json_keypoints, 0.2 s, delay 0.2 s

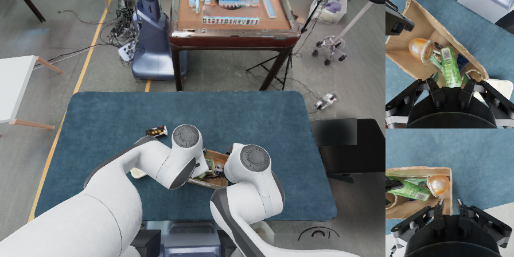R 337 -172 165, 0 0 -100, -28 -96 0, 35. L 407 -19 147, 2 -4 -100, -45 89 -4, 69. Camera 241 -22 890, 40 0 -92, 1 -100 1
{"right": {"points": [337.3, -171.5, 284.7, 344.4, -145.5, 164.6, 329.2, -198.5, 164.9]}, "left": {"points": [404.4, -14.7, 266.9, 387.1, 20.6, 145.1, 427.1, -58.9, 148.9]}}

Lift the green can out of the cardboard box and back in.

{"right": {"points": [337.4, -172.0, 271.6, 340.3, -162.7, 151.6, 334.5, -182.1, 151.6]}, "left": {"points": [405.2, -15.9, 243.7, 388.4, 19.8, 121.8, 428.7, -59.9, 125.7]}}
